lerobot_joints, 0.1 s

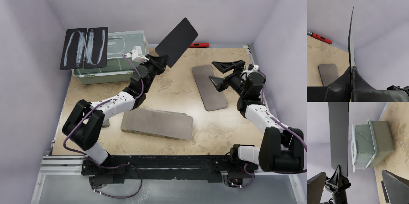R joints -5 70 31 33 -32 85, 365 -219 249, 89 45 -10, -8 -6 -100, 92. L joints -38 93 55 44 -15 -52, 414 4 291, 92 -39 7, -28 -52 81, 2. Camera -177 51 966, 48 1 -88, -3 -100 -3
{"right_j1.pos": -5.2, "right_j2.pos": 70.0, "right_j3.pos": 31.0, "right_j4.pos": 33.3, "right_j5.pos": -32.3, "right_j6.pos": 85.4, "right_grip.pos": 99, "left_j1.pos": -37.6, "left_j2.pos": 92.9, "left_j3.pos": 55.0, "left_j4.pos": 43.8, "left_j5.pos": -15.5, "left_j6.pos": -51.5, "left_grip.pos": 2}

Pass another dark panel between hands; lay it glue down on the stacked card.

{"right_j1.pos": 1.0, "right_j2.pos": 77.4, "right_j3.pos": 37.2, "right_j4.pos": 40.6, "right_j5.pos": -24.9, "right_j6.pos": 89.8, "right_grip.pos": 100, "left_j1.pos": -42.4, "left_j2.pos": 97.0, "left_j3.pos": 56.7, "left_j4.pos": 42.2, "left_j5.pos": -15.4, "left_j6.pos": -81.3, "left_grip.pos": 0}
